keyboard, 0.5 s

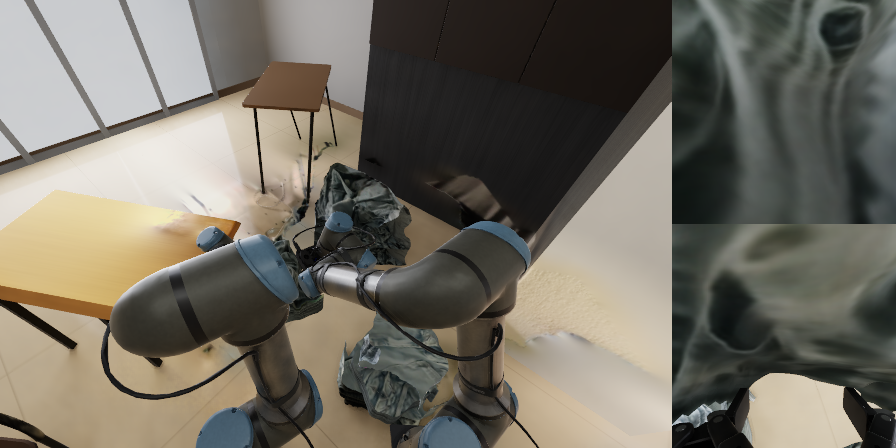R -65 909 590, -33 94 -6, -52 -13 84, 88. L -211 911 581, 43 90 10, 24 -1 -97, 88. Camera 1515, 2 72 70, 100 -3 0

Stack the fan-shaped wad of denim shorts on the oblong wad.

R> d5 f3 s1 L> d5 f3 s1
